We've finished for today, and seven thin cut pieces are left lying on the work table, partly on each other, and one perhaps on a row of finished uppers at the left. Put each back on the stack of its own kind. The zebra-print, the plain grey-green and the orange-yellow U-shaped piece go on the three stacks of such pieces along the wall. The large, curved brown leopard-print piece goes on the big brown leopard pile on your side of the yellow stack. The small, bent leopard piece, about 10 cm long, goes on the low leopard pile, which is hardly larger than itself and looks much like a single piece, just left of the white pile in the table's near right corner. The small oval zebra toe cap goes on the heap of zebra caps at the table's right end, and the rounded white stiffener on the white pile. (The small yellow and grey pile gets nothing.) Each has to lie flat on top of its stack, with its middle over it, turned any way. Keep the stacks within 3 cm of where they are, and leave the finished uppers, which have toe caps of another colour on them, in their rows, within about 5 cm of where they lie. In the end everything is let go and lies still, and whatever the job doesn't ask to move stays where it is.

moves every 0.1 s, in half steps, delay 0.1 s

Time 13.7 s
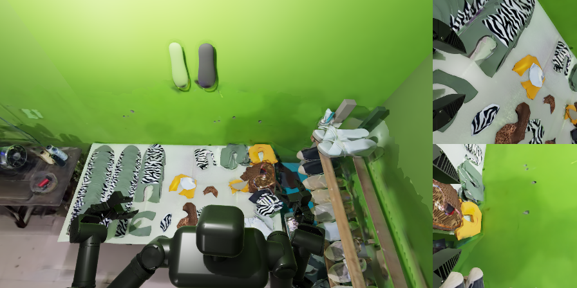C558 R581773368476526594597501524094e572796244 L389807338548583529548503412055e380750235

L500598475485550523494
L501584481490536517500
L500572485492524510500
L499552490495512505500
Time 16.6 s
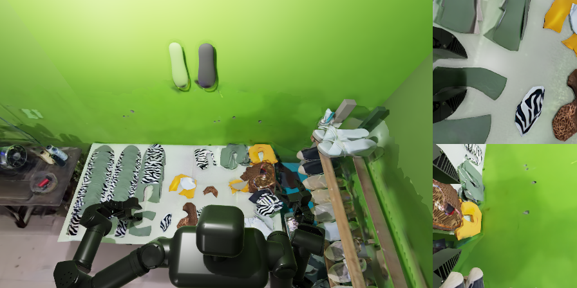C558 R581773368476526594597501524094e572796244 L389831335542590509521501402050e372746249

hold
hold
L499500498500500500494
L498500499498500501494
L498500499498500501488
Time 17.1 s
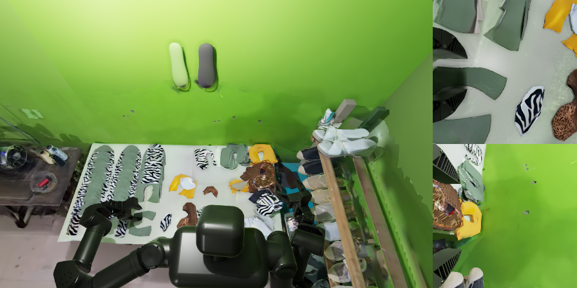C558 R581773368476526594597501524094e572796244 L389831335542590509520500402047e371746249

L498500501500500500488
L496500501501500502488
L496500501501500502488
L496496501501500502488
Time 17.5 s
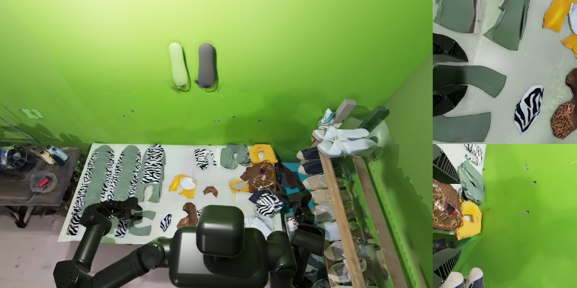C558 R581773368476526594597501524094e572796244 L389831335542590508520500402035e371746249

L498490499500500500488
L498468499500500500488
L500446500500498500494
L501460504502500499494
